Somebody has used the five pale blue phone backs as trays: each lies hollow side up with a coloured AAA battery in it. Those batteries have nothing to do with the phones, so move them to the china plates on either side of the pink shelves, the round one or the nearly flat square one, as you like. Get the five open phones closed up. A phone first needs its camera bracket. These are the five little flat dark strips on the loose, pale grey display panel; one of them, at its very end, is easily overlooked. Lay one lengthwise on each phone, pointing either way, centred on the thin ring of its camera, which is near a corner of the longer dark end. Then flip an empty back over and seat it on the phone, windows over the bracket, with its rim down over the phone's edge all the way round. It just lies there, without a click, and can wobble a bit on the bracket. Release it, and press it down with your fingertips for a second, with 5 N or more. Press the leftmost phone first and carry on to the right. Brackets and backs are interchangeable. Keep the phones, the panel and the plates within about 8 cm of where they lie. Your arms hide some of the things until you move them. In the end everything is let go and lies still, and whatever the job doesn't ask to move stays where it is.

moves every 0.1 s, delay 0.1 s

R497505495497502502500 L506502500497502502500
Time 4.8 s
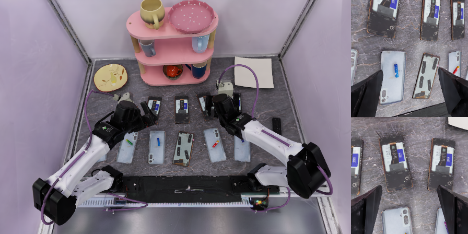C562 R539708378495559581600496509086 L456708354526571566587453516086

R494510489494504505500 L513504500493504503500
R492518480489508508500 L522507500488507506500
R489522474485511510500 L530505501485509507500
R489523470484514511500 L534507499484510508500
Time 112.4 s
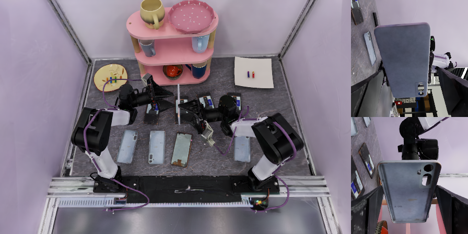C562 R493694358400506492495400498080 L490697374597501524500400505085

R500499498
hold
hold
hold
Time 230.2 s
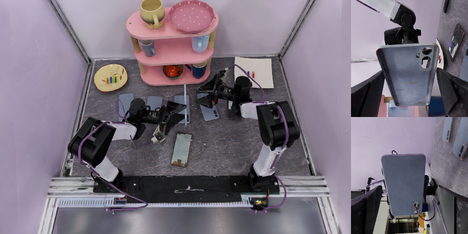C562 R510693382402497520497600502085 L502688361599498487501600496080

R488495483502497502500
R488496484501498501500
R490495486
R491494487
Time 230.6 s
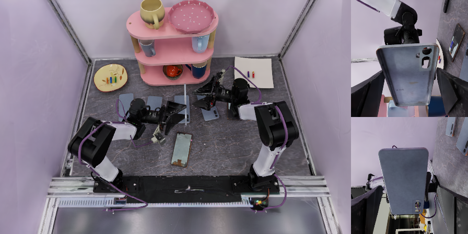C562 R508693379401497517497600501085 L502688361599498487501600496080

R491493489
R493491490503500502500
R494490491503500502500
R496490492504500502500
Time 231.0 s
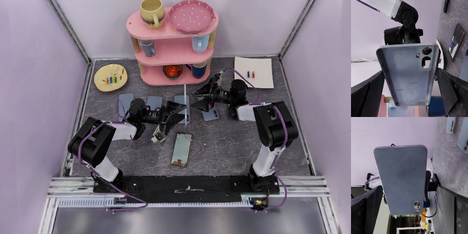C562 R506694378401497516497600500085 L502688361599498487501600496080

R496491492503501501500
R496491492503500501500
R496492492503500501500
R497491493503500501500
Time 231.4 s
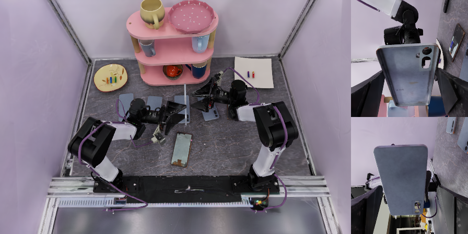C562 R506693377401496516497600501085 L502688361599498487501600496080

R499492496503500501500
R500495499
hold
hold
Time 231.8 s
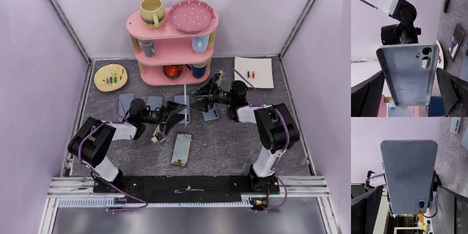C562 R506691376401495516495600504085 L502688361599498487501600496080

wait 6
R495502496501498500500
R490502492502497500500
R487502489503496499500
R489503491503496499500
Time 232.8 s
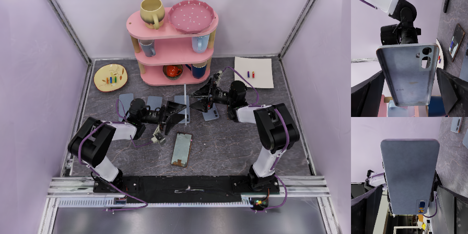C562 R503691374401495514495600504085 L502688361599498487501600496080

R492504493502497499500
R494503495
R495503496
R494503495502498499500
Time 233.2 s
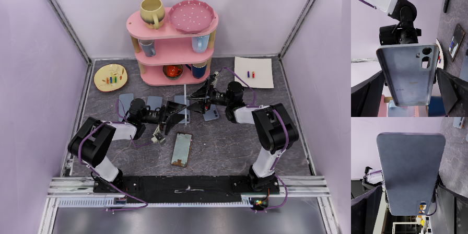C562 R501691372401495511495600505085 L502688361599498487501600496080

R494503495
R494503494501498499500
R494503494501498499500
R496503496
